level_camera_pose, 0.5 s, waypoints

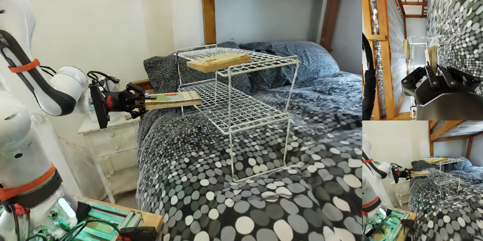R -130 229 665, 99 8 -9, -8 100 2, 19. Camera 475, -6 43 90, 99 13 0
R467557416599508491492600502019

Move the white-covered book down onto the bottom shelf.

R499570406600504498496600501000
